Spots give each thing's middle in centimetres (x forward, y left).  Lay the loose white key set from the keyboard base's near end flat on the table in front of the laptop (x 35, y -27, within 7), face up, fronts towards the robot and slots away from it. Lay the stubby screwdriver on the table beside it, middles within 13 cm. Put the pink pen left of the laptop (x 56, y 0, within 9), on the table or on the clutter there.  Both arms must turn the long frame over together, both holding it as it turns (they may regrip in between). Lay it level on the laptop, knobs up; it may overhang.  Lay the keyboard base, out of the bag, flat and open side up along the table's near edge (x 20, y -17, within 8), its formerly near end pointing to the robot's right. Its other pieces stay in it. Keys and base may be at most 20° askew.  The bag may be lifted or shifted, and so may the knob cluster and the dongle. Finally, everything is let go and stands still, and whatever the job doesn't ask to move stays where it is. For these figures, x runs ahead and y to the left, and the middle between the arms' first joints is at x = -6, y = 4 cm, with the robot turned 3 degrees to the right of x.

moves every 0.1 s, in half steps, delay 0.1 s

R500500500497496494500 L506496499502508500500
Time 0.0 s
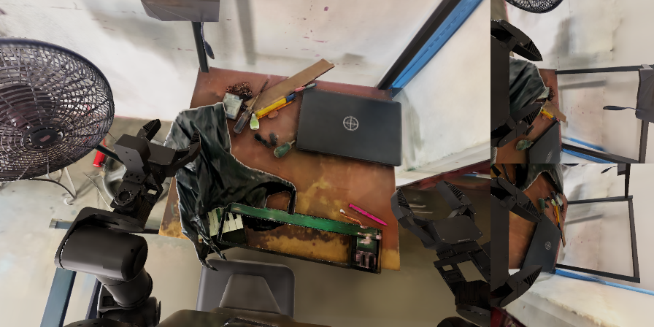C572 R595625284484526595598497518094e579649162 L458629322525528593597501474095e432658204

R498500500493490487500 L510494500504516499500
R498502500490482480500 L526482497504526501500
R496506501487478474500e595450485 L546468495504534501500
R493506505484474469500e608438491 L566446493509538504500e435476554
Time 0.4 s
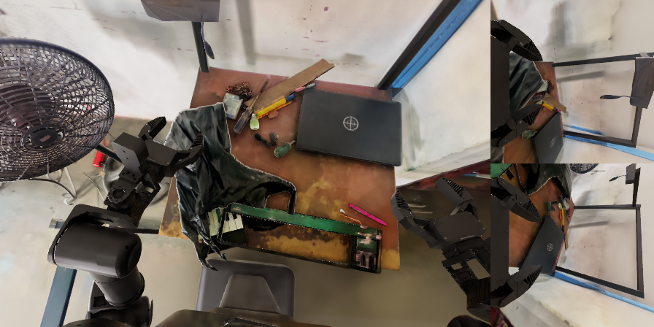C572 R594625284476534591594486530094e590644162 L465625320543525587590502456095e425656208

R489510506483472467500 L577440489510540508500e432468570
R485510507483470467500 L580440484511540514500
R479512508481468467500 L589442478509540517500
R476512511484468469500 L590446472510540520500
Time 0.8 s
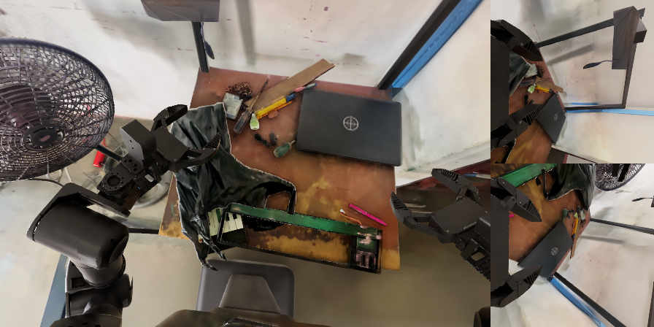C572 R590627286468552579580469552094e610630164 L483614316564525572572512432095e415649223

R474512511484466471500 L588448470511540524500
R470516512484466471500 L583458465509540527500e461420603
R469516516484466471500 L576462463508538529500e464410599
R461518518484464471500e558404566 L564472463508536531500
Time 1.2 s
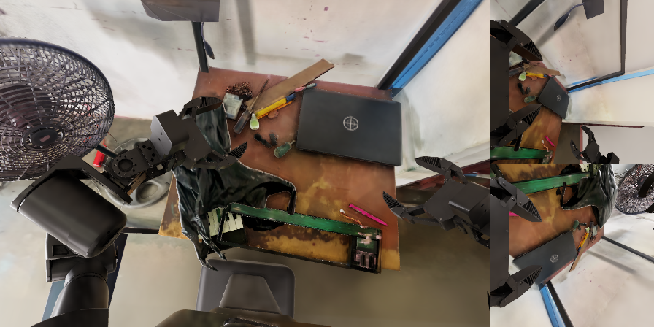C572 R584630288463568564556462573094e625613174 L500606309577535553546527415095e409635242

R459516520486464472500 L561478459508536531500
R455518521486462472460 L553490457507532533467
R454520523487462474460 L546496454505530536467
R448522527489462474464 L537504452503530538472e496384560
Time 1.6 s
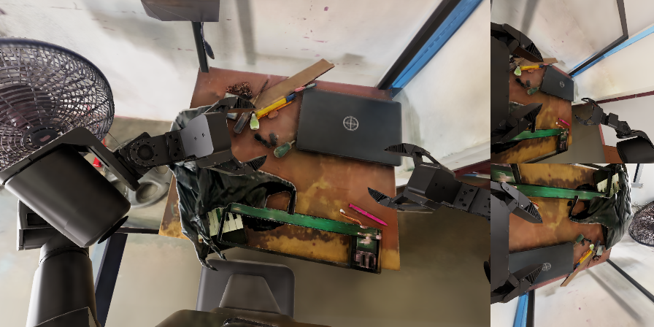C572 R573633293462580546525461589074e633589191 L512604299578552535516537409076e407616258

R447524529489462474480 L529512451504530540486e498380549
R441526532489460474495 L517520454502526540500
R436532535489460474500 L512530449500526541500
R424534539491460473500 L499544445496524542500
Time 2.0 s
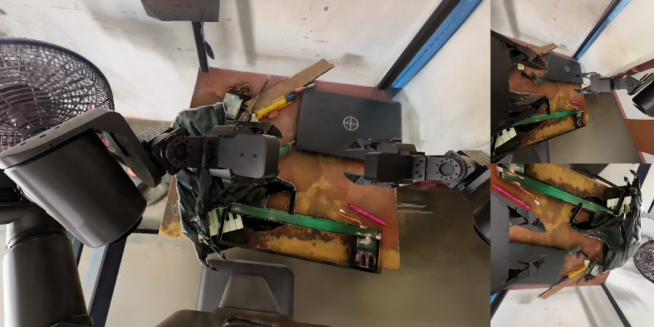C572 R560638299467590529491467594055e626560214 L516609288566573519486537408062e408596266

R415534543493460473500 L488556441494522542500
R409534544491462475500 L473570444487516535500e503440504
R407536545491466475500 L461580447483510530500e489460494
R407542547491468473500 L444584464479502516500
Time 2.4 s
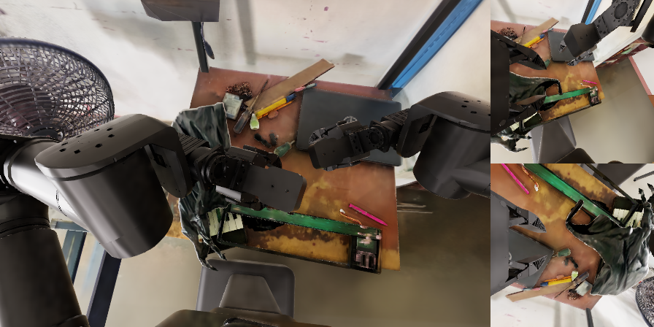C572 R542645308479597515461477589055e606549239 L511623276547588504467522408062e407586267

R407546547488468472500 L439586467472498503500
R426554539484474472500 L439578479469490486500
R445560529485480474500 L447566488468486474500
R473552518491490483500 L461544498474484471500
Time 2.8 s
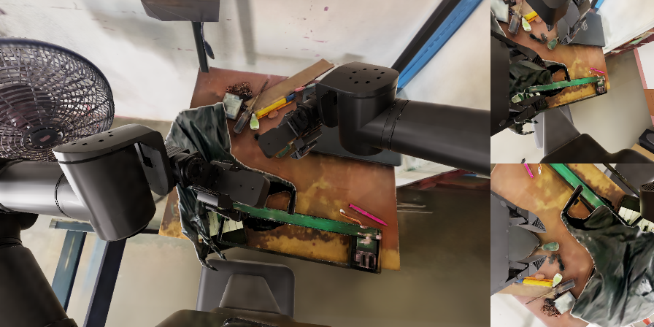C572 R527656315498600502441497581055e584553256 L500637271555583489472506404062e394592255

R487542509495496493500 L474526501480486471500
R501522504e504532511 L488510502488490478500
R500508500e515524505 L492508502491492485500
R496500499 L498502500496496493500
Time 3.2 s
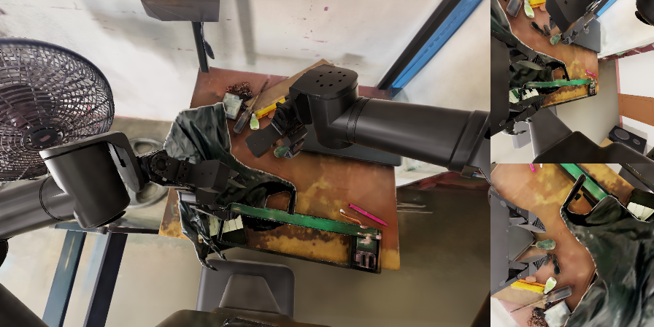C572 R526661316501600500440501580055e578558261 L497640272569571486479501402062e383596242

R496500499
hold
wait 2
R505514503500498500492
R509526506500498500492
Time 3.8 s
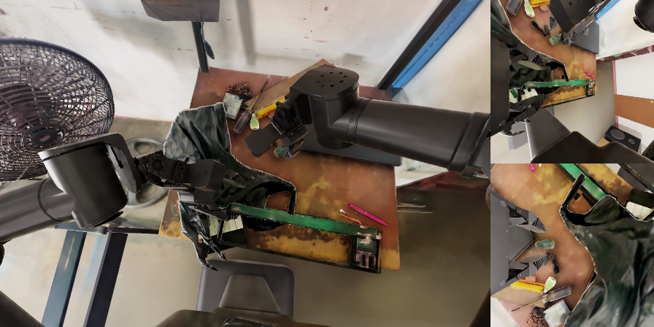C572 R526662316501600500439500579053e579561261 L497640272569571486480500402062e382596240

R514540509500498500493
R516548511500496500500
R511550506e508544509
R507544503e507542507
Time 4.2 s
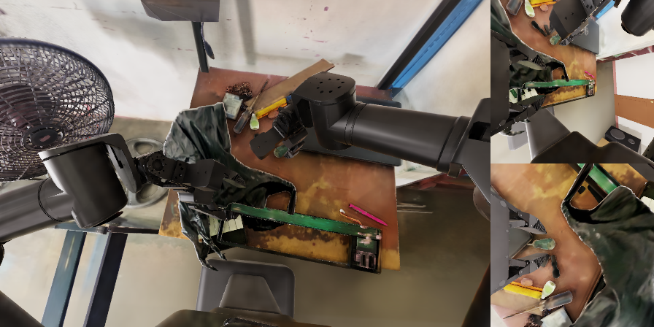C572 R529670318501600500437500578046e580565263 L497640272569571486480500402062e382596240

R498532500
R498522502
R498512502500500502460
R500508502500500500460
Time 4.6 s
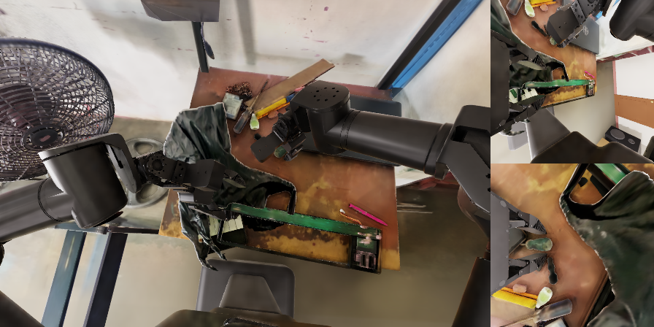C572 R529675318500600500437500578037e580570263 L497640272569571486480500402062e382596240

R502504502500500500464
R502504500500500500467e506510499
R502502500500500500467e508510498
R500502498500500500467
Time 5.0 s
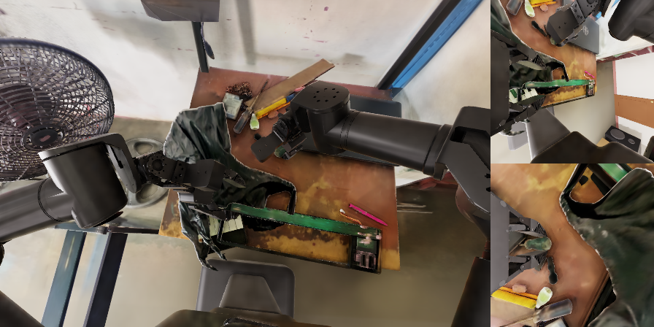C572 R529675318500600500437500578034e581571263 L497640272569571486480500402062e382596240

hold
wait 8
R495484495
R490466490
R502448477503496504490
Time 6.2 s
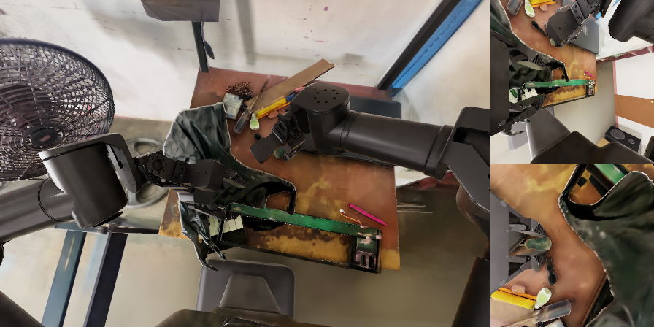C572 R528673316501600499437501578034e583569262 L497640272569571486480500402062e382596240

R513442465505492505490
R544468444505490505490
R567494428505492505490
R581498417500496500490
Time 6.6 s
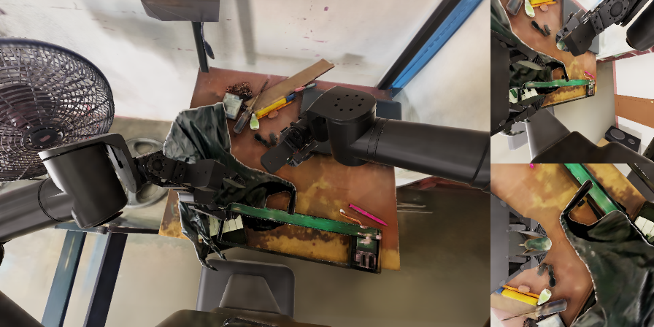C572 R534667308497600502433496574034e592563257 L497640272569571486480500402062e382596240

R575484416497496496490e581482437
R557494438497496496490e556494454
R544514453497498494490
R524528477
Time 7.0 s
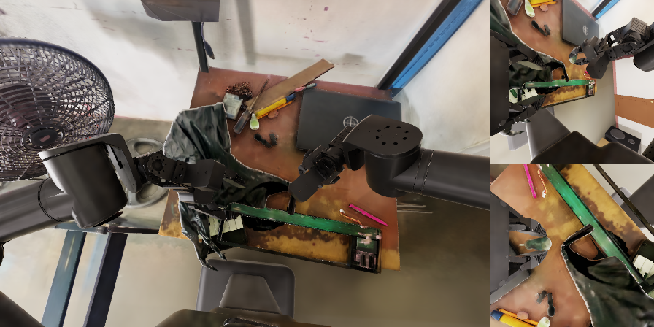C572 R549668291500600500431500573034e606561247 L497640272569571486480500402062e382596240

R507532496
R501530504
R501526504
R501516506500500500517
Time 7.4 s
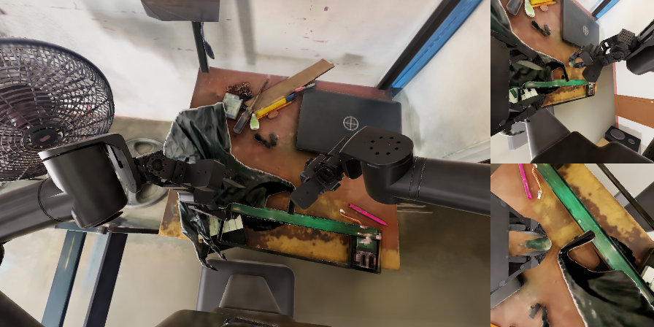C572 R550675290500600500431501572034e606563248 L497640272569571486480500402062e382596240

R501508506500500500517
R501500506502500500515
R501498504502500500507
R501498504
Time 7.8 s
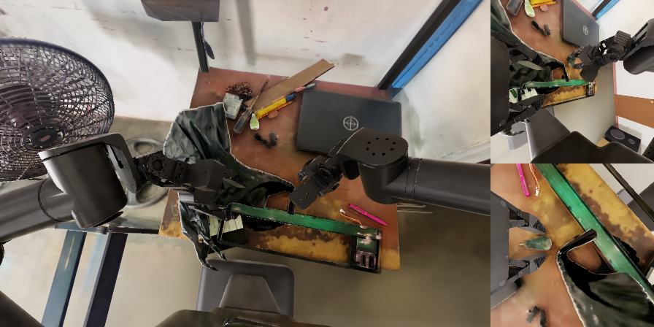C572 R550676290500600499431501572049e606564248 L497640272569571486480500402062e382596240

R501496506
R499496506
R499496506
R501498504
hold
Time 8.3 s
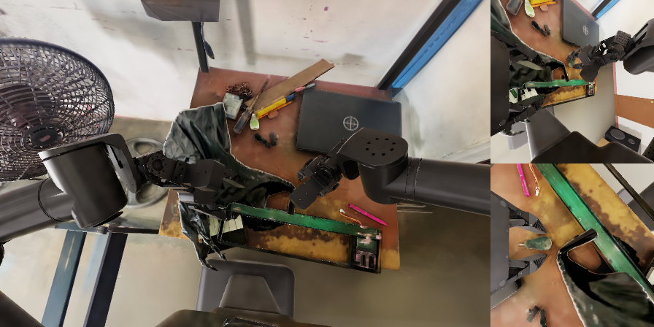C572 R550676290500600500431500572050e606564248 L497640272569571486480500402062e382596240

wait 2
R500482502
R500464502
R496448499501506504500
R497444496501512504500
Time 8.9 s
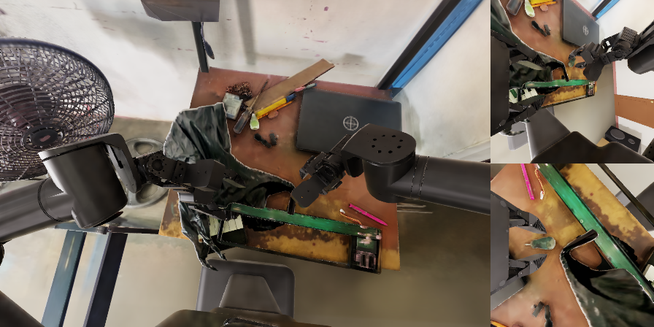C572 R550670291500600500433500574050e608562245 L497640272569571486480500402062e382596240

R509452492504526507500
R518464486504536511500
R526478479503540514500 L517504495
R530486478503542514500 L533506490
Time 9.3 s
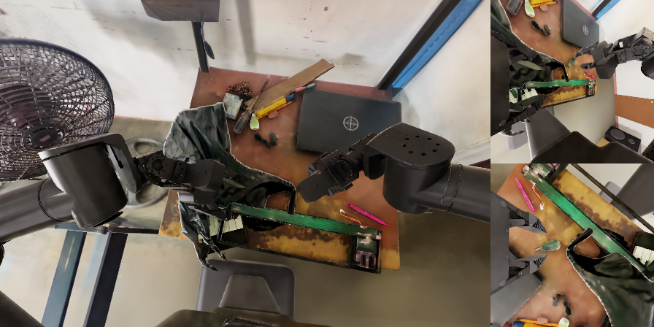C572 R554662289493600503453494588050e615560237 L498641272569571487481500402062e384597243

R539494472500542512484 L559510480
R543498469498542513484 L575514477
R548500466496544513488 L590516470
R552500465496542513495 L594518471
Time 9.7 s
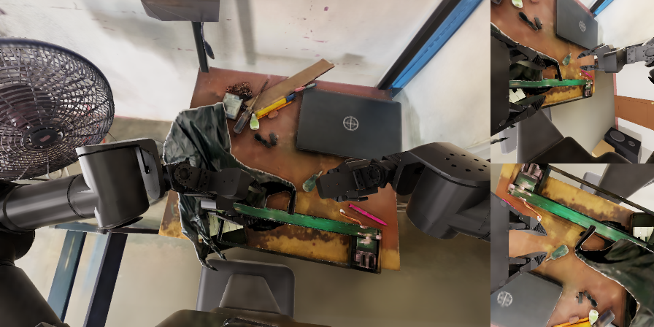C572 R564661284486599506485492598035e625565223 L512643268569571487481500402062e394603252

R558498464494542513500 L600518468
R562496461493544514500 L600520468e604558551
R569492458490544510500 L594524469e601558537
R575492455489542508500 L590526472
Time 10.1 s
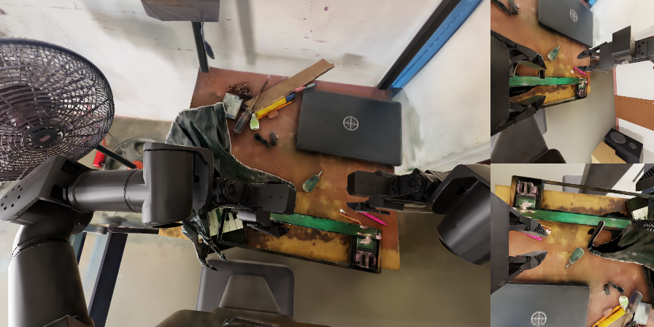C572 R578660276480598506517498598034e632575206 L532647262569571487481501402062e412612263

R568492460495538505500 L574538481
R558494462496536503500 L560548486
R534494475500524502500 L542544494
R514496489502516502500 L527532493
